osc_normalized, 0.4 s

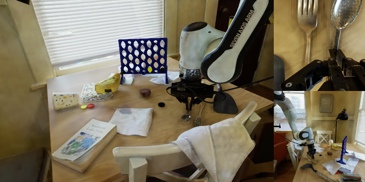R 473 147 22, 9 -19 -98, 88 47 0, 11. Camera 161 717 451, 65 -59 -48, -70 -71 -7

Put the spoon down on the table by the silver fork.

[-0.006, 0.001, 0.003, 0.000, 0.000, 0.000, 0.41]
